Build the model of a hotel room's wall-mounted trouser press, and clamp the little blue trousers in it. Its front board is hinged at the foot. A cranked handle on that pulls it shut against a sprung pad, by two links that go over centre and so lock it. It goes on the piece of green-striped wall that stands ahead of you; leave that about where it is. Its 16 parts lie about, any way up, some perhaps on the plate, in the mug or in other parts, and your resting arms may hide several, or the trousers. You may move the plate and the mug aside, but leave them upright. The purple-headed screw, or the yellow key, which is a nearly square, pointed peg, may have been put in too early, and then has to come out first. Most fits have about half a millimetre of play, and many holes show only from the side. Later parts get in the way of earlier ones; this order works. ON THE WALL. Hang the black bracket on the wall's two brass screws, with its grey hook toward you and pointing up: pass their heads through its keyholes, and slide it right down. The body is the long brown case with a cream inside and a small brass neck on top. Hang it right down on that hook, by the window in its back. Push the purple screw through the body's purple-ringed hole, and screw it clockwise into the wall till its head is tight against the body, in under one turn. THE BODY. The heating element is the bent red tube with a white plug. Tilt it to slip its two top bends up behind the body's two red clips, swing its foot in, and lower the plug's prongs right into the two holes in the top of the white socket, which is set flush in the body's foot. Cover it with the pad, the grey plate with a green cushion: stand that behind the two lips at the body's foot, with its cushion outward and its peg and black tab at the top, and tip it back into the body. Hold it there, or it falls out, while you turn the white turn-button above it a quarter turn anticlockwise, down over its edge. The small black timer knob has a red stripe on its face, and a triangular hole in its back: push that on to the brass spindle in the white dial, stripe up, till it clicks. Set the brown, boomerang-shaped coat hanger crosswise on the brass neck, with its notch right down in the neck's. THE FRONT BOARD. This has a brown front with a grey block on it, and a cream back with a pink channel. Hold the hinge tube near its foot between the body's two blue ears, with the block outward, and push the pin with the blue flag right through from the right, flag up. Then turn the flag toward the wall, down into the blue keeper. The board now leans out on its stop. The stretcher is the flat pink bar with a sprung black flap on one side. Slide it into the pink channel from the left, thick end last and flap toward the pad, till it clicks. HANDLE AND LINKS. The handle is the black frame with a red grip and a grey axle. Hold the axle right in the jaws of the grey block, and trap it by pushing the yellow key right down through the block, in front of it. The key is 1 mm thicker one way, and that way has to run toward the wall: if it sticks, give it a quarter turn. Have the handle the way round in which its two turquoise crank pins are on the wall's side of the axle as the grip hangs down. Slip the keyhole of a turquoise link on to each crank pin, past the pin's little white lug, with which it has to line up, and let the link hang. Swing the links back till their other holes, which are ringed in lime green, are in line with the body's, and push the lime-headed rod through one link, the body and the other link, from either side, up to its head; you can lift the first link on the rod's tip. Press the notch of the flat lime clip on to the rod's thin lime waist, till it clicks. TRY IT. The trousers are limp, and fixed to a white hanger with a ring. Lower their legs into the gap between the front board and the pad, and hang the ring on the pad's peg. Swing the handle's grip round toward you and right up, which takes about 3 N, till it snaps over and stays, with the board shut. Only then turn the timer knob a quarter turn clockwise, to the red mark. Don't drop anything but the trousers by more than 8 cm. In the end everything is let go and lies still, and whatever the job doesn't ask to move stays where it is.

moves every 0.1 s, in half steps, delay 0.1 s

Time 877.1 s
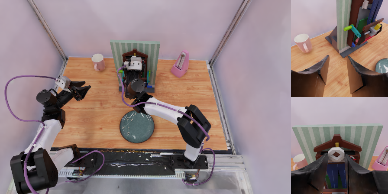C560 R491640384503474596600503498034 L429665365561496579579501439038

R502578500496502494490
R502578498496502494490
R504574498494502494490
R504570498494502494490
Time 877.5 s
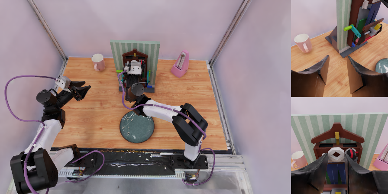C560 R491647385503474596600504498034 L429665365561496579579501439038

R504562498494502494490
R504552498496502494490
R504552498496502494490
R504554498494502492490
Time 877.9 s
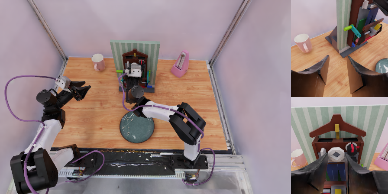C560 R490651385503473596600504498034 L429665365561496579579501439038

R504556498494502492490
R504558498494502492490
R504558498494502492490
R506552496494502492490
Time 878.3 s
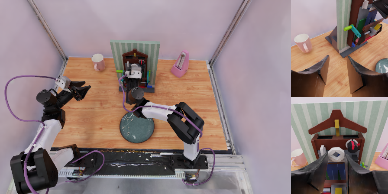C560 R490653385503473596600505498034 L429665365561496579579501439038

R506546496493502490490
R506540496494502492490
R506538496493502490490
R504538498491502490490
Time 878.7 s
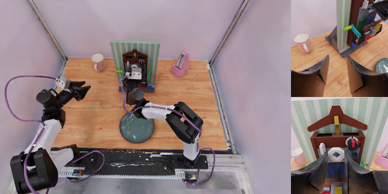C560 R490655385504472596600505498034 L429665365561496579579501439038

R504540498491502490490
R504536498491502490490
R504526498494502492490
R502516500496502496490
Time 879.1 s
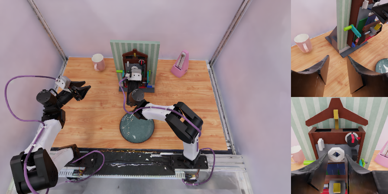C560 R491658384503474597600503498034 L429665365561496579579501439038

R502508500
R502504502
hold
hold
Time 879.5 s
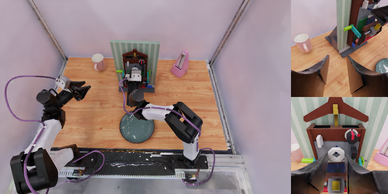C560 R491660384503475597600501497034 L429665365561496579579501439038

hold
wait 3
R498498504
R499498510502500502490
R499498514
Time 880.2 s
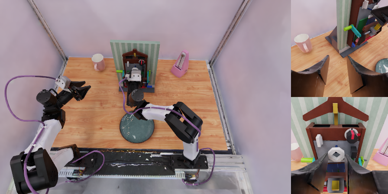C560 R491660384503476597600501497034 L429665365561496579579501439038

R499494518504500504490
R499486522506500506490
R497480522508500506490
R495478524508500506490
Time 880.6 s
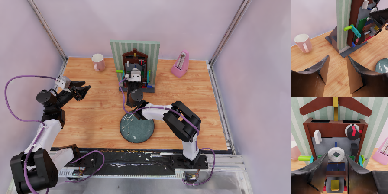C560 R491663386504477597600500496034 L429665365561496579579501439038

R498482528508500506490
R498486530506498504490
R498492530
R497498520
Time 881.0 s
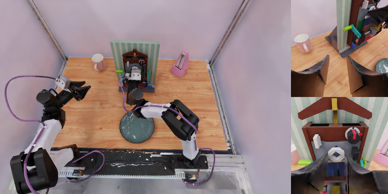C560 R491662388505475597600502495034 L429665365561496579579501439038

R497500514
R497500512
R497500510
R497498510
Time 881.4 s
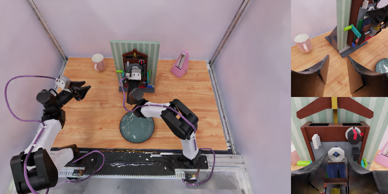C560 R491662389504474596600502496034 L429665365561496579579501439038

R497498510
R497498510
R497500510
R497498510
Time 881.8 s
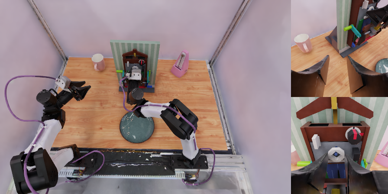C560 R491662389505474596600502496034 L429665365561496579579501439038

R496500508
R496500504
hold
hold
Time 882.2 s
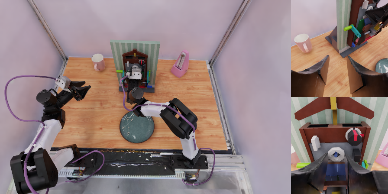C560 R491662390505473596600503496034 L429665365561496579579501439038

hold
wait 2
R500500498500500500514
R500500498500500502511
R500500498500500500510
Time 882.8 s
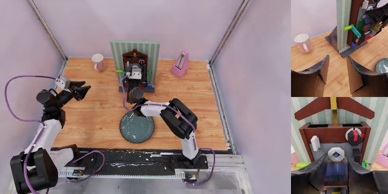C560 R491663391505474596600502496039 L429665365561496579579501439038

R502494496
R504492496
R504492496
R504492496
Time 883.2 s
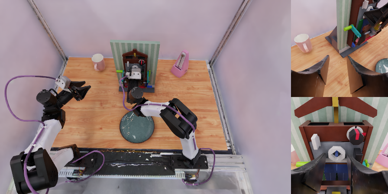C560 R491663391504474597600502496044 L429665365561496579579501439038

R504492496
R504492496
R504492496
R504492496
R504494496
R504494496
R504494498
R504494498
R504494498
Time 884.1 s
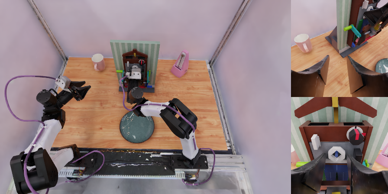C560 R491663391504474596600502496044 L429665365561496579579501439038

R504496498
R504496498
R504496500
hold
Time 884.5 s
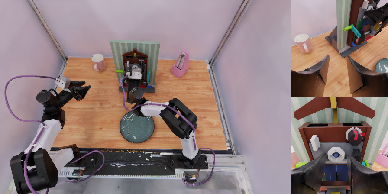C560 R491663391505474596600503496044 L429665365561496579579501439038

hold
R499494478
R495488456
R499482440
R496474428
R495478420499496510500
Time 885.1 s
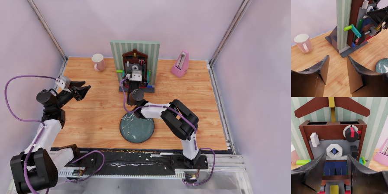C560 R492662386506474596600503495044 L429665365561496579579501439038

R501488420495496518500
R506508426490496531500
R504520436488496541500
R505534450485494549500
